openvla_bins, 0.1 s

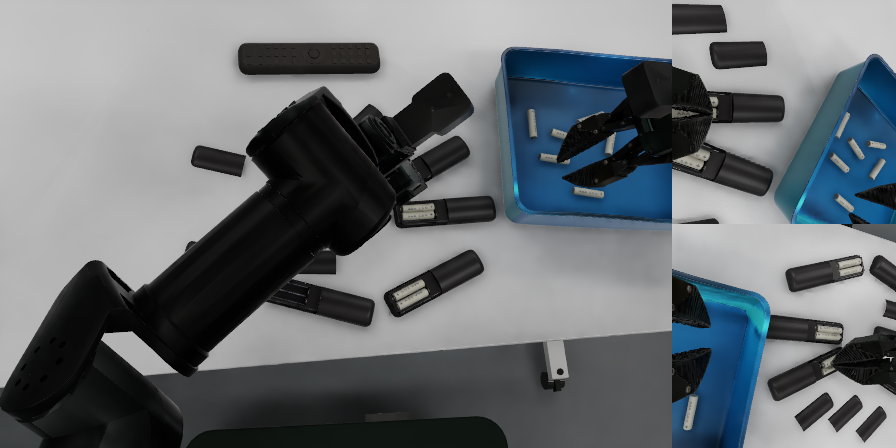R 296 -73 903, -54 32 78, -19 -95 25, 20. L 99 -63 927, 36 -1 93, 54 81 -20, 0. Camera 872, 14 -32 -94

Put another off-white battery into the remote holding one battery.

140 132 138 124 123 137 56 127 129 130 128 128 128 0
